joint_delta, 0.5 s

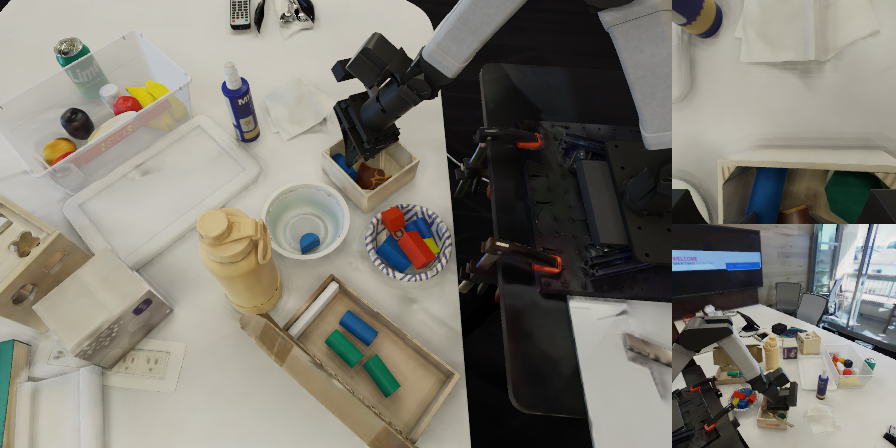R joints -24 134 65 8 -5 31, 408 -139 51, 48 -11 -87, -72 -62 -31, 41. Camera 424 341 723, 3 -45 -89, -100 -7 0

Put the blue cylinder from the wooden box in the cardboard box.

R503535503557490524499
